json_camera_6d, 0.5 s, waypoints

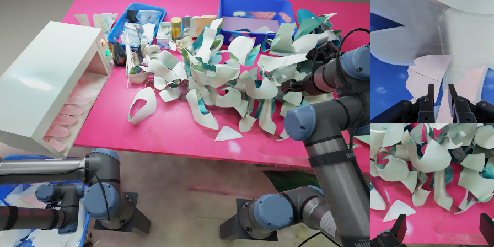R 400 -115 769, 3 5 100, 100 8 -3, 88. L -728 432 1205, -35 42 84, -21 84 -51, 19. Camera 1012, 1 -51 -86
{"right": {"position": [0.400, -0.115, 0.769], "rotation": [0.079, -0.996, 0.048, 0.996, 0.077, -0.034], "gripper": 0.088}, "left": {"position": [-0.728, 0.432, 1.205], "rotation": [0.915, 0.351, 0.200, -0.210, 0.836, -0.507], "gripper": 0.019}}

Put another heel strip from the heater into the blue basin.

{"right": {"position": [0.400, -0.115, 0.769], "rotation": [0.079, -0.996, 0.048, 0.996, 0.077, -0.034], "gripper": 0.088}, "left": {"position": [-0.671, 0.346, 1.050], "rotation": [0.944, 0.308, 0.119, -0.210, 0.837, -0.505], "gripper": 0.026}}
